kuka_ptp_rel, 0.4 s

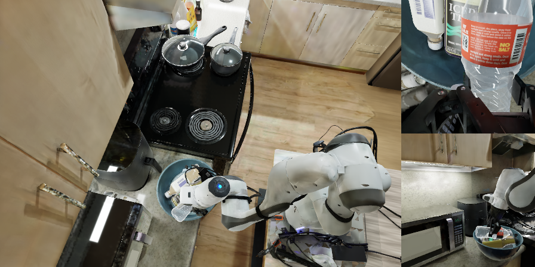R joints 17 -5 -8 -145 -4 162 -43, 533 92 133, 35 4 -94, -79 54 -27, 48. Camera 425 314 1290, 9 -44 -89, -98 -19 -1

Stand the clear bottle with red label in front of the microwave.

PTP_REL {A1 2.27, A2 8.36, A3 6.70, A4 11.77, A5 -19.42, A6 -12.00, A7 5.91}
GRIP(8.2)
